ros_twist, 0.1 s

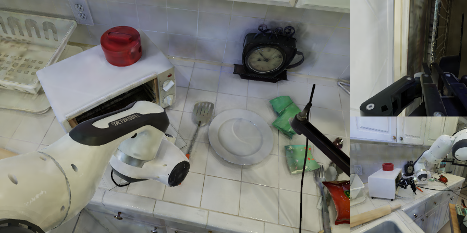R 676 -86 73, 87 28 -40, 38 13 91, 10. Camera 158 -102 792, 53 -17 -83, -33 -94 -2

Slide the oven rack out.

twist: {linear: {x: -0.021, y: -0.001, z: 0.004}, angular: {x: -0.02, y: -0.03, z: 0.01}}
gripper: {position: 0.000}
